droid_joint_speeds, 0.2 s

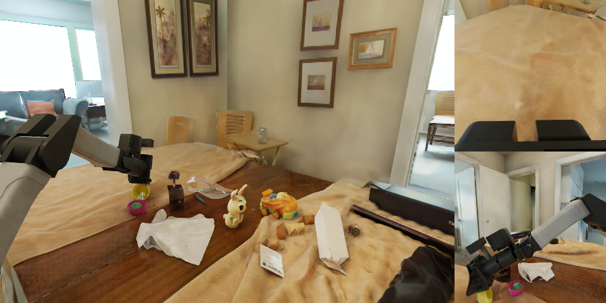R joints 39 137 101 8 -4 -2, 493 410 42, 65 60 -47, 68 -73 0, 0. Camera 126 -466 437, 63 72 -29, 76 -65 0

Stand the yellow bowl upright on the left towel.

[0.00, 0.00, 0.00, 0.00, 0.00, 0.00, 1.00]
